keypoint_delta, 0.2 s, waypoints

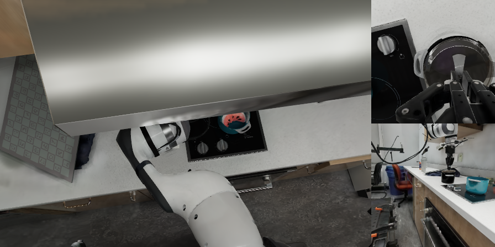R -88 968 300, 0 100 1, -100 0 7, 12. Camera 1084, 0 95 31, 100 1 0

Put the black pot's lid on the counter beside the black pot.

R501481501488500497511500495
